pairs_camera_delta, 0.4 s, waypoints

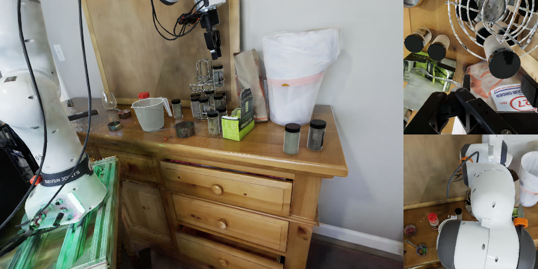R 63 -320 853, 25 88 41, 31 -47 83, 63. Camera 373, -11 -89 -44

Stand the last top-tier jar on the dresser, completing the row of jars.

position x=+5 y=+0 z=+20 rotation rx=-1.2 ry=+2.9 rz=+0.6 grip=-1
